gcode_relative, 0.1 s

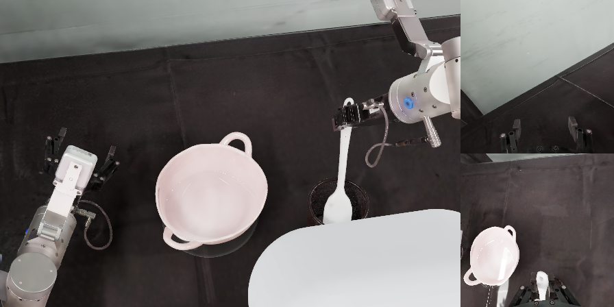R 499 -142 193, 41 36 -84, 18 -93 -31, 15. L 574 233 92, 94 -29 -15, -33 -89 -32, 70. Camera -102 99 1055, 55 -7 -83, -13 -99 0

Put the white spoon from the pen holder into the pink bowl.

T1 G91 G1 X3.4 Y2.0 Z19.0 A0.7 B0.6 C-2.6 S0.0
